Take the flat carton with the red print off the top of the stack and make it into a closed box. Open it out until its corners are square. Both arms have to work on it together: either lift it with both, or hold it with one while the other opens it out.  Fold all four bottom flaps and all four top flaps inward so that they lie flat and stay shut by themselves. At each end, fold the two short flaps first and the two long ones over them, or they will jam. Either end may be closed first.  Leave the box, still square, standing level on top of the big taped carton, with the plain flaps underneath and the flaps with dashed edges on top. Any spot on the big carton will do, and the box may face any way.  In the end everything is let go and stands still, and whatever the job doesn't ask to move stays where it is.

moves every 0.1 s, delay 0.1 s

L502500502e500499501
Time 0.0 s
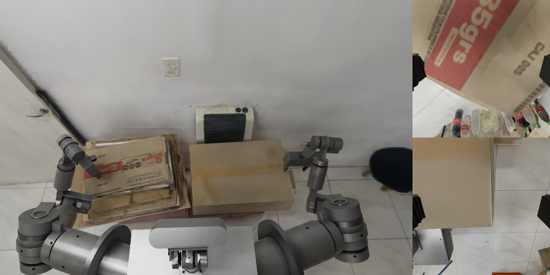C560 R620821383500600498600500501096e630802330 L355805373501600497575497434096e334791332

L507498506501499500500e500496504
L514496512502497500500e500493509
L521495517503496500500e499489513
L526494520504495500500e499486516
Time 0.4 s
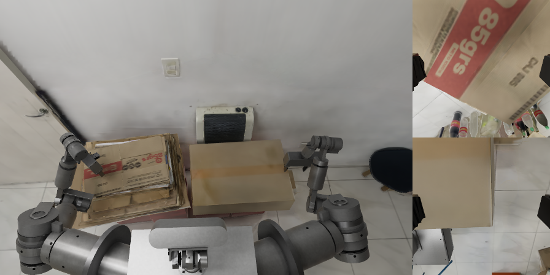C560 R620821383500600498600500501096e630802330 L360804377501600499577498436096e334789334

L530493521504493500500e499483519
L534494521503492500500e499479521
L536495521503491499500e499476522
L536496519502489499500e498474523
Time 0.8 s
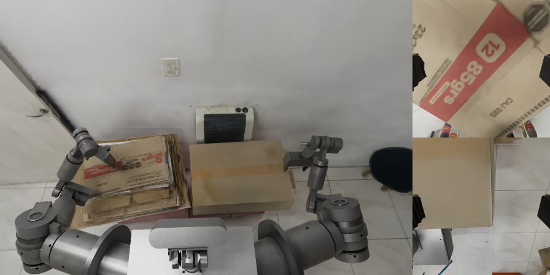C560 R620821383500600498600500501096e630802330 L376801388502600505584501446096e333780344

L535499517501487500500e499472523
L532502515500485500500e499471522
L529504512499484500500e498471520
L525506511499483500500e498471518
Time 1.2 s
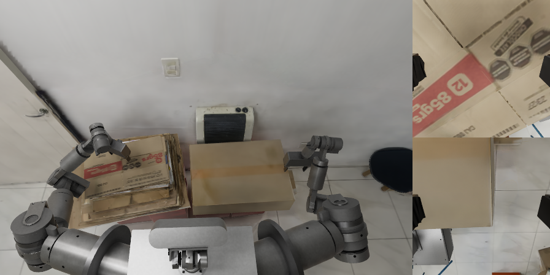C560 R620821383500600498600500501096e630802330 L389802394502600506593500464096e332770352

L520509510499481500500e497472516
L515510508498481501500e497472514
L510511508498481501500e497474513
L506511508498481500500e497476510
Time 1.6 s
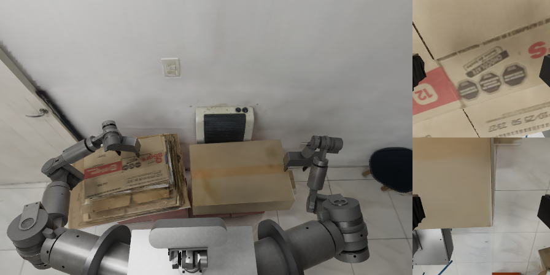C560 R620821383500600498600500501096e630802330 L398806398501600503600499492096e331758359

L503510507498483501500e497479508
L501509506498485501500e498482507
L500507505499487500500e497485505
L498505504499490500500e498489503
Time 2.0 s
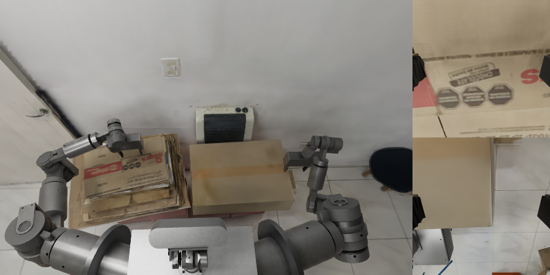C560 R620821383500600498600500501096e630802330 L399811401501600501598499519096e330749362

L498503502499494501500e500494502
Le501498501
hold
hold
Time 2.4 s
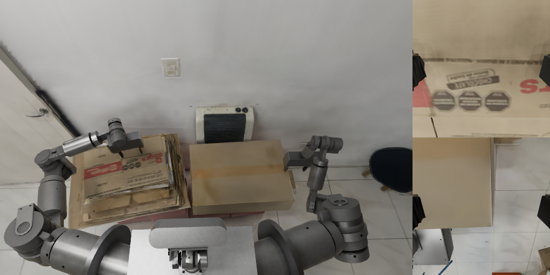C560 R620821383500600498600500501096e629803330 L399811401500600500597500524096e331746363

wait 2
R487497503504492503493 L510501518501500500500
R474493505508485505493 L519503536503500500500
R470492505509483506491 L522503541503500501500
R469493505508483506493 L522502541502500501500
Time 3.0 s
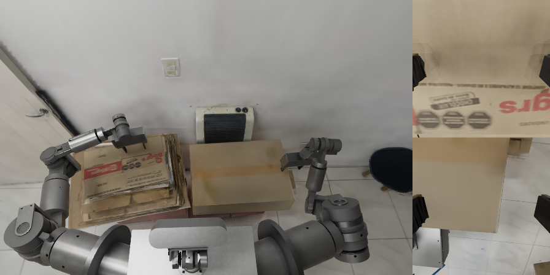C560 R613819384494600505599505516088e628803329 L403812412500600502597500525096e337745366

R469493505508483506491 L523502541503499500495
R469492505509483506492e501502496 L522502541503499501495
R470492505509483506491e503502496 L522502540
R471493505508483506493 L523502540502500500500
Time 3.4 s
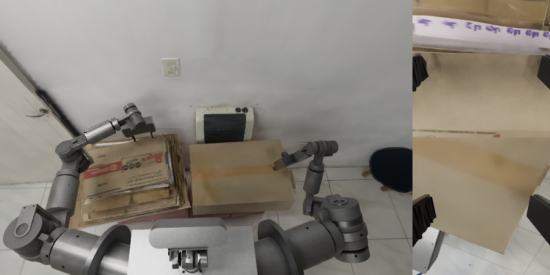C560 R598815386480597516588511545073e625805327 L413814432498600506597500525093e355741371

R470492504508483506491 L513507522
R470492504509483506492 L504511503
R469493505509483506491 L500509499
R469493504508483506493 L500506499
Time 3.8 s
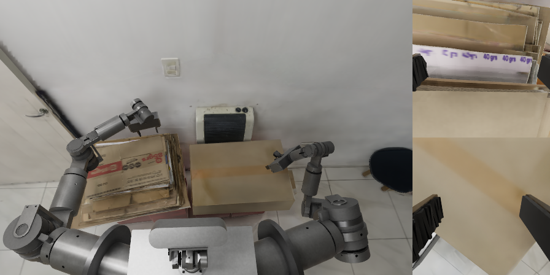C560 R586812388468592521575511566062e624805325 L416816438498600507597500526092e364740373

R469492504508483506491e501501498 L501503497
R469492504509484506493e502501497 L501501495
R470494502510484506491 L501500491
R468494500510483506493 L502500488
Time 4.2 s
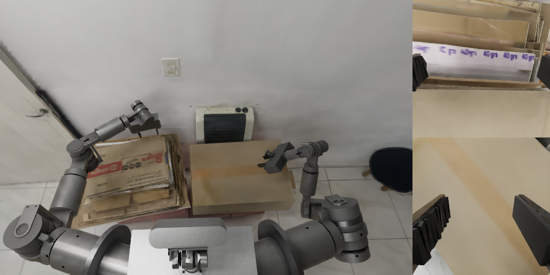C560 R571808390451584523552506585048e622806324 L417818435498600507597500525092e363742372

R467495499510484505492 L509500485500505500500
R466495499511484505493 L516500482500509500500
R465496497511484505492 L518500479500511500500
R465496496511485504494 L517500478500511500500
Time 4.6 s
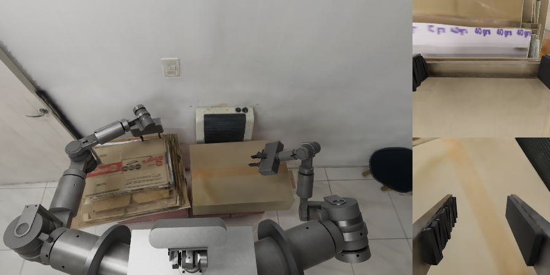C560 R558806389440577523532496595039e620808321 L422817429499600507599500517092e361743372

R464497493513486504494 L516500477500511500500
R464498492513486505495 L515500476500511500500
R463500489513486505494 L514501475500511500500
R462500488514487504500 L513501475500511500500
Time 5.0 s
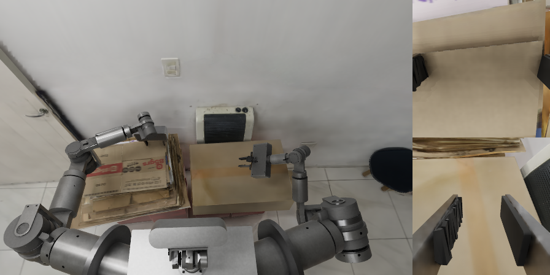C560 R542804386430567523511479597030e617810315 L429817419500600508600500500092e361744371

R461501485515488504500 L512501475500511500500
R460502483516489504500 L511501474500511500500
R460504479517490504500 L506500485500506500500
R460505477517491504500 L501500497
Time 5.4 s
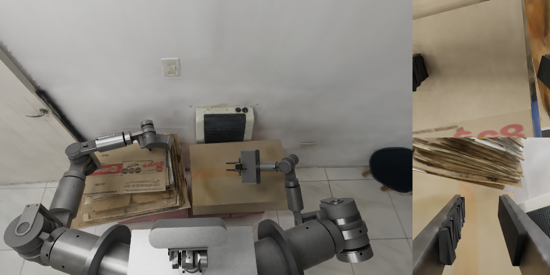C560 R525804379421556525497456590028e615812306 L434817410501600508599500485092e360746371

R500500500500500500500 L500500500500500500500
R500500500500500500500 L500500500500500500500
R490498498506498501500 L501500498
R495503494
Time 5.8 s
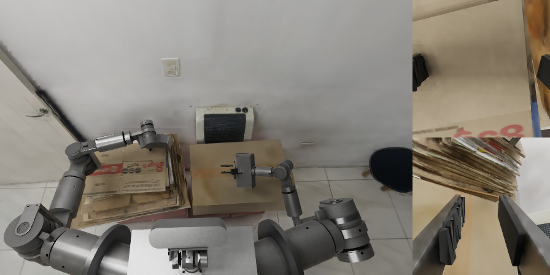C560 R520804377419552527494447585028e615813301 L434817410502600508599500485092e360746371

hold
hold
hold
R484503492509498502500 L498482499500500499460
R469506484517495504500 L497464497499499498460
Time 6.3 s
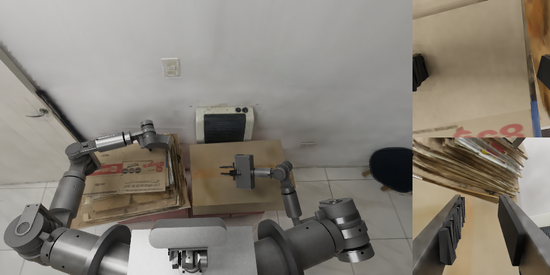C560 R518805375418550528494444583027e615813298 L434816409502600508599500484080e358746371

R465509478517494504500 L484469487496493490462
R466509478518494504500 L471480476492489482474
R465509478518494503500 L464489472491488479490
R465509479518494503500 L463492472491488479500
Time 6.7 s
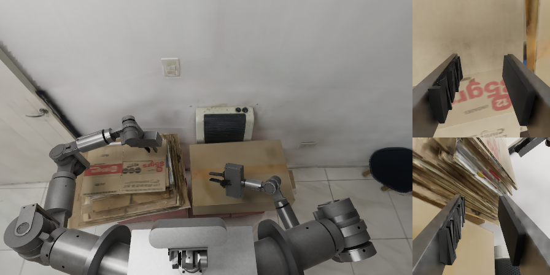C560 R502808366412534533492420560027e616814284 L425804400525597501597475498032e337747364

R465508479518494504500 L462493471490487480500
R466510479518494504500 L462492471490487480500
R465510479518494503500 L462493471490487480500
R465509479518494503500 L461493472491487480500
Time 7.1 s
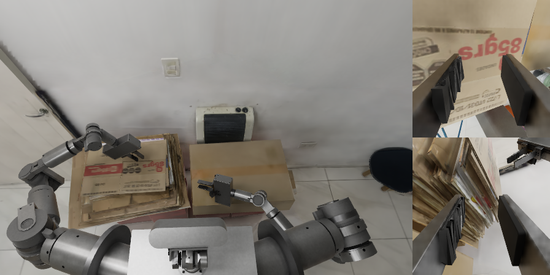C560 R489810358407519533494408538027e619814283 L412800388551586496585450518031e310754346

R465508479518494503500 L461493471491488480500
R465510479518494503500 L461493471490488480500
R462508484515495499500e510491591 L461494471490487480500
R478508492508497497500e503491562 L476498484494492489500
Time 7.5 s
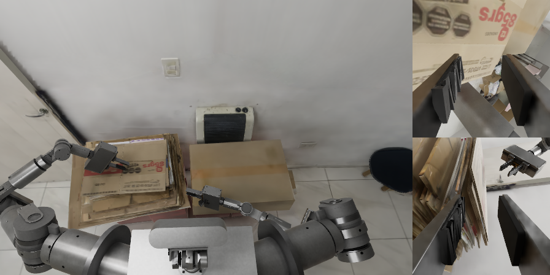C560 R471814348404507529496401510027e622814299 L396795374580561498556428541031e287753318

R494501498503498499500 L491502496498498499500e495500489
Le502505499
hold
hold
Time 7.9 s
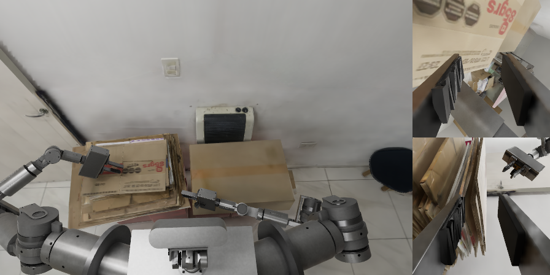C560 R470814348404507527495400508027e622812311 L393796373580560499555428543031e282750311

hold
Re500500501
R498501501e498500502
R495501501e496499504
R493501501e494499504
R491501501501501500500e492499505
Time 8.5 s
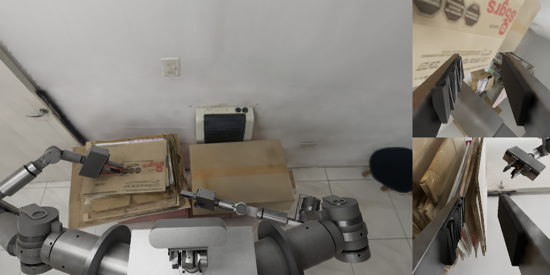C560 R468815348404507527495400508027e620812314 L393796373580560499555428543031e282750311

R489501502e490500504
R487502501501500501500e490498508
R487502501e489498510
R487501502503500501500e488500501
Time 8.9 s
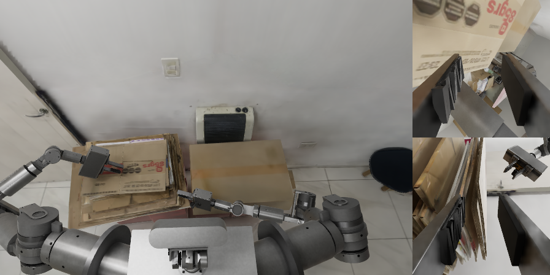C560 R464815348404506528496400507027e617811318 L393796373580560499555428543031e282750311

R487501503e487499505
R486501502502499501500e487497509
R486502501502499501500e488497510
R487501502503499501500e489497509
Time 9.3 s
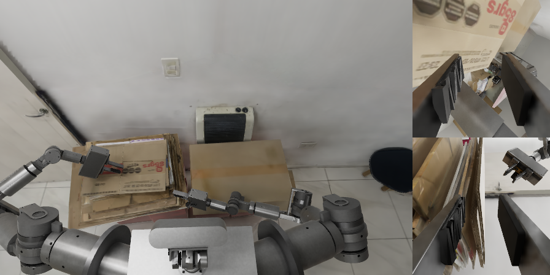C560 R458816349404503528498400504027e612810320 L393796373580560499555428543031e282750311

R488502500502498501500e490496509
R489502501502498501500e491497508
R491501501e492497506
R493501500501499501500e493498505
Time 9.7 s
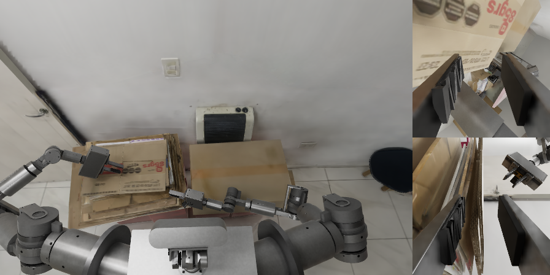C560 R453817349403501526499400501027e607808324 L393796373580560499555428543031e282750311

R494502500e495498504
R497501500501499500500e497499502
Re500500501
hold
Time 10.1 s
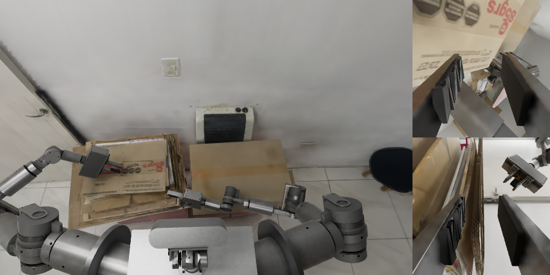C560 R452818349403500525500400500027e606808325 L393796373580560499555428543031e282750310

hold
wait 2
R490500503 L488497489497495492500
R480500505 L475493479493491484500
R478499504 L467496475491490484500
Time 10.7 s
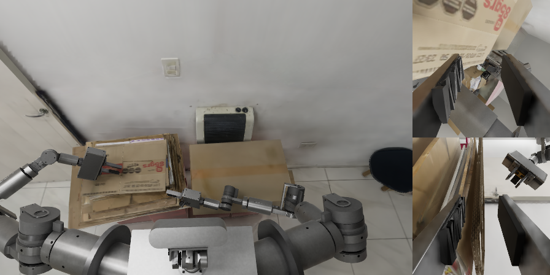C560 R447818350403500525500400500027e602807326 L389794368587549502542424549031e278743303

R480499504 L468496476491489484500
R480499505 L468496475491489484500
R480499505 L468496475492490484500
R488499502500500500472 L481500486495494492500
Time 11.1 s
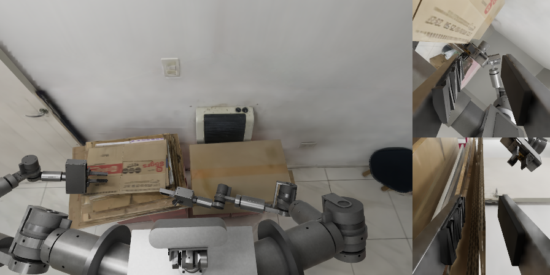C560 R440818352403500525500400500027e595805328 L379791359595529510518422560031e272728293

R497499500500500500472 L488502492496496496500e496501487
L495504496
hold
hold
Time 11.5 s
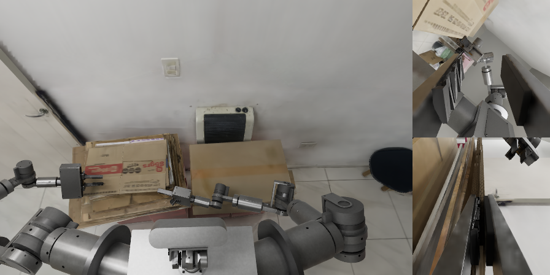C560 R438817352403500525500400500003e592805327 L375791357596524513511424564031e270727289

hold
R497500495500502500497 L499504497
R494500489500504500497 L498507494
R490499483499506500497 L498509494
R488498480497507500497 L498509494e500516487
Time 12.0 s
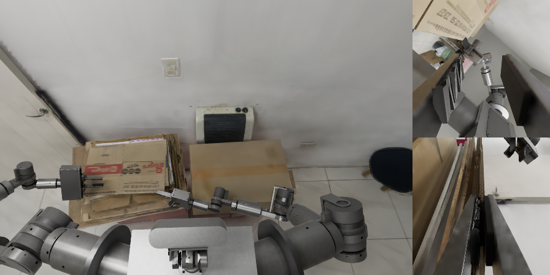C560 R437817350404500529500400500003e589807319 L374793355596524513511424564031e270728288

R486497477495508501497 L498509493e500519484
R485496477495509501497 L498508493
R485495479493508501497 L498508493
R486493481491507502497 L498509494e502517485
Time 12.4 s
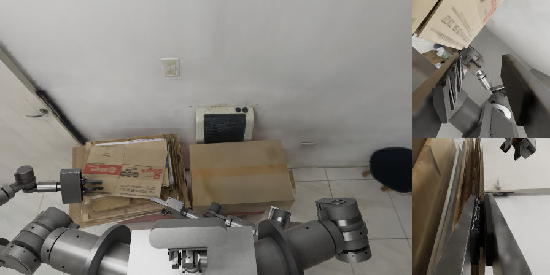C560 R431816341409502540500400506003e580809294 L374796352596524513511424564031e271733283

R489490486487506502497 L498509494e503522482
R491487491484504503497 L499508494
R496485498482503504497 L499509493
R499484502480502504497 L498509493e504517485
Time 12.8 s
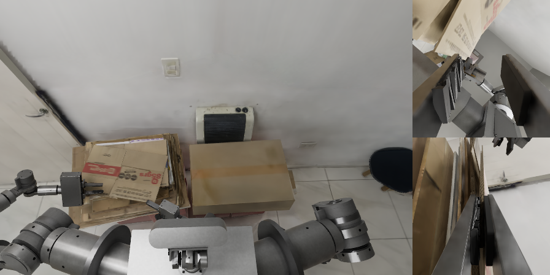C560 R427810336412510546505404529004e571805275 L373801349596524513511424564031e272740278

R501484505480501504497 L499505496e504518485
R501485507481500505497e492495496
R501487507484500504496e495498503
R502489508487500503496
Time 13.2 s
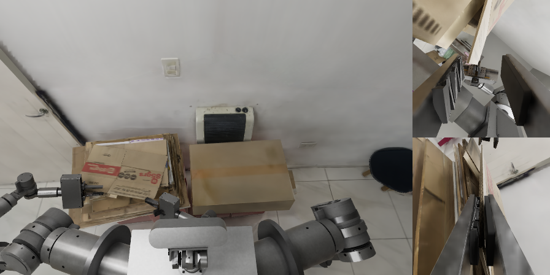C560 R427804338411518542509416554004e566801269 L373802348596524513511424564031e273744274

R502491506489501503496 Le502508495
R501494505492501502496 Le503509494
R500497502496500501496
Re502502505
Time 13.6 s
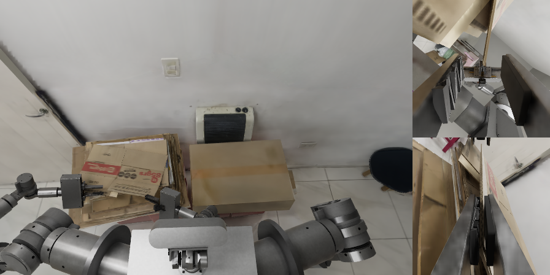C560 R427802340411521541511423563004e564800268 L373802348596524513511424564031e273745273

hold
hold
hold
hold
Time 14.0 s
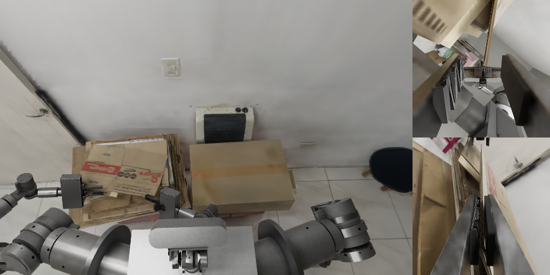C560 R427802340411521540511423563004e565800269 L373802348596524513511424564031e273745273

hold
hold
L504499501507500498500
L509499501513499497500
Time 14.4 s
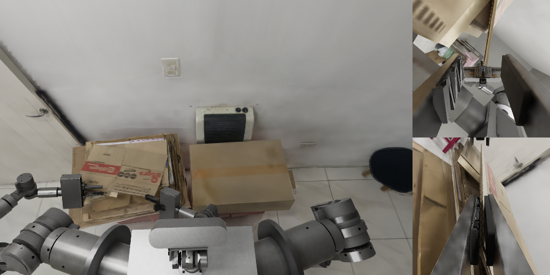C560 R427802340411521540511423563004e565800269 L373802348596524513510422562031e274746272

L513500501510499498500
L515502501505499499500
L516502502
Re504504508 L516503502
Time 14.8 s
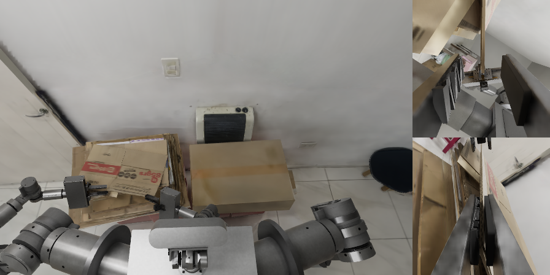C560 R427802340411521540511423563004e565800270 L379803349596520518508415552031e277753270

Re505505510 L515503502
L515502502
L509501501501501500469
L502500500501501500470
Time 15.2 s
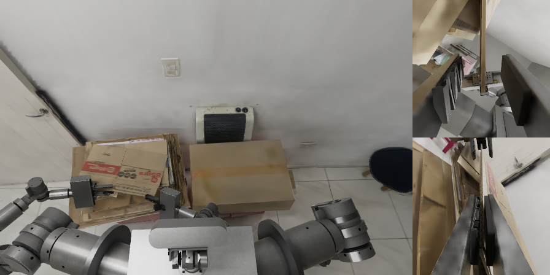C560 R427802340411521540511423563004e565801271 L385803350597520517508415552019e278756271

L500500500500500500494
hold
hold
hold
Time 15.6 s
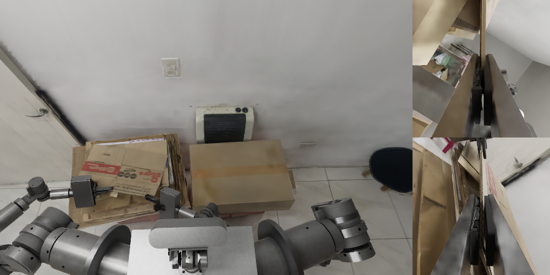C560 R427802340411521540511423563004e566801271 L385804350597520517508415551001e278756272

R500500500500500500518
R500500500500500500518
R500500500500500500507
hold
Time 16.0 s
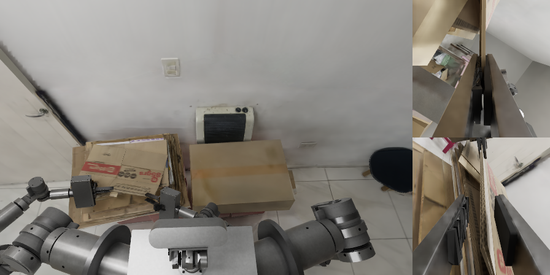C560 R427802340411521540511424564021e567802271 L385803350597520517508415551001e278756272

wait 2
R513497494
R526494487
R527500487505498499505
R524505490510496499505e538520516
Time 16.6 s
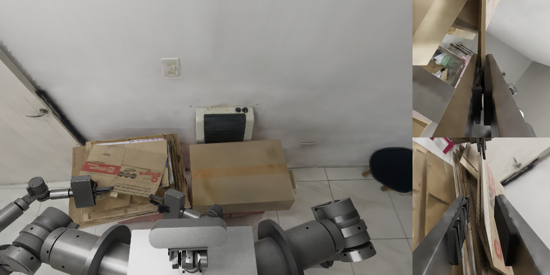C560 R435800336410520540510422561024e574805272 L385803350597520517508415552001e278755273

R515514497516494499512e543524544 L500498503492500501500
R506521503520492499511 L501496506485500503500
R504523504522491499514 L501496508482500504499
R504523504522491499511 L501496509481500504499
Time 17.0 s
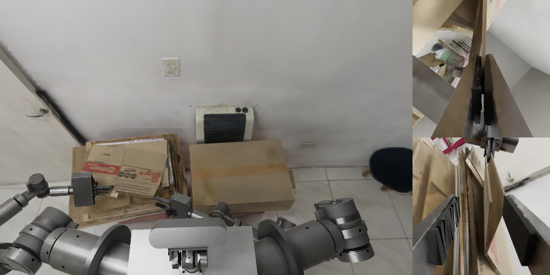C560 R439806336407510535506410542040e587811287 L385802352596524514510424564002e276752277

R504523504522491498513 L502497509483500504499
R504522504522491498510 L502497509485500503499
R503513503513495499500 L500498506492500502499
R501504502503499500500 L500499503
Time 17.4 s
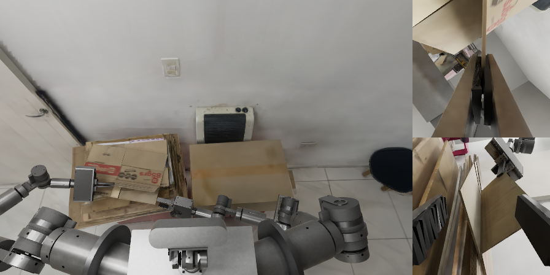C560 R441815337403501524502401512057e595811312 L386801355595530507512443581001e275747286

hold
hold
hold
R491500503
R483500505
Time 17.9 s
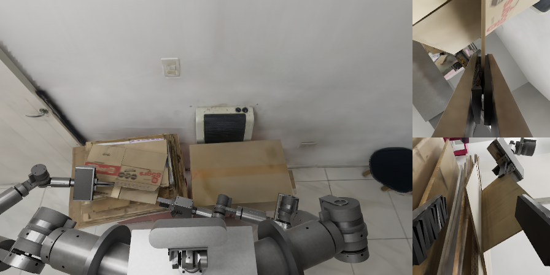C560 R440815337403501525502401512057e595810314 L386801355595531507512443581002e275747287

R479499505
R479500505
R479499505
R479499506
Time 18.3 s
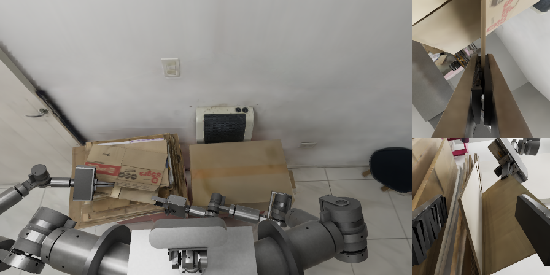C560 R430815340403501525502401512057e586807316 L386801355595531507512443581002e275747287

R488499503500499500460
R497499500500499500460
R500500500500500500466
R500500500500500500478
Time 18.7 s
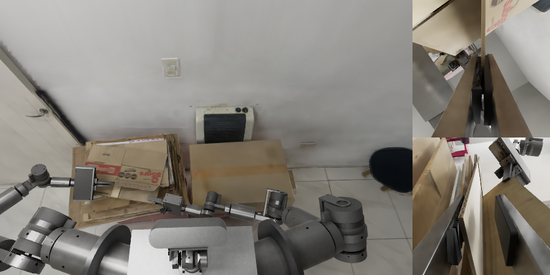C560 R428815340403501524502401512002e582806318 L386801356595531507512443581002e275747287

hold
hold
hold
hold
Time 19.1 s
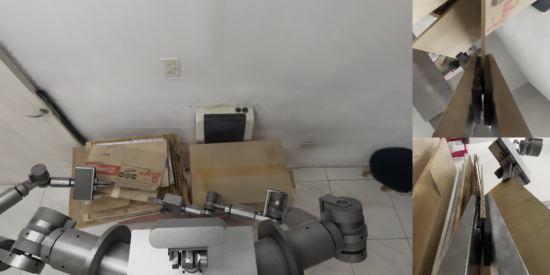C560 R427815340403501524502401512001e582806318 L386801356595531507512443581002e275746287

R500495500500500497499 L500494500
R499489500499500494499 L499488500
R500485501499501493499 L500484500
R501484501499501492499 L501482500
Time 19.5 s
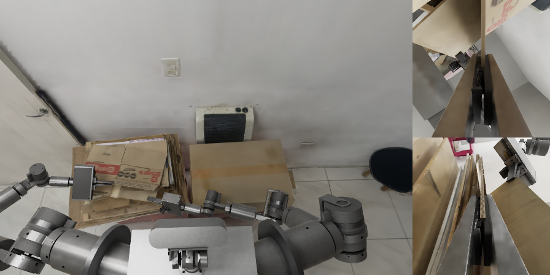C560 R427811341403509524494401513001e582806316 L386797355595531507513443581002e274744287

R506482501498502491499 L507479503501502499499
R511480502499503490499 L512477506501504499499
R514479503498504490499e493501483 L517475510501504500500
R516477504498504489499 L520474512502504500500
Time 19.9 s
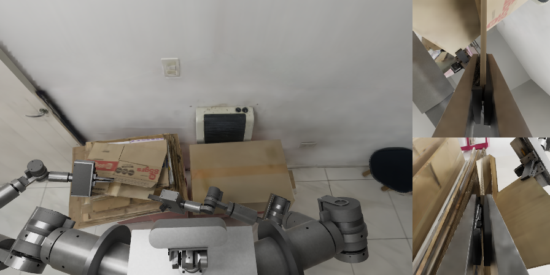C560 R431805341406523527481403515001e580807311 L389789357595530504515443580002e274744290

R510486502499503494499 L512484508502503499499
R502495500 L504494503
hold
hold
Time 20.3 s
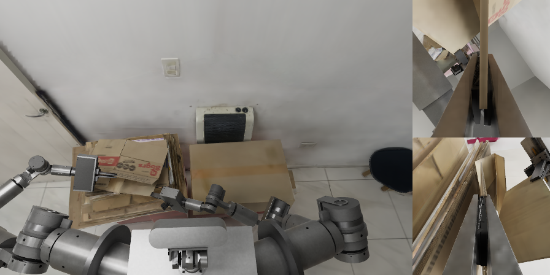C560 R434800342409530530475405517000e578807307 L393784360595530501518441579002e276748293

hold
hold
R499500500500500500514
R498500501500500500513
R494502504500500500505
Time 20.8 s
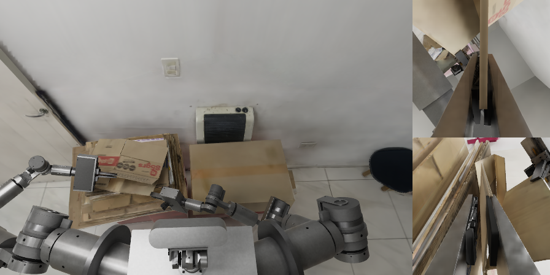C560 R434800342409530530475405517010e578807308 L393784360595530501518441579002e276748293

R489504506
R486505507
R483505508
R500500500
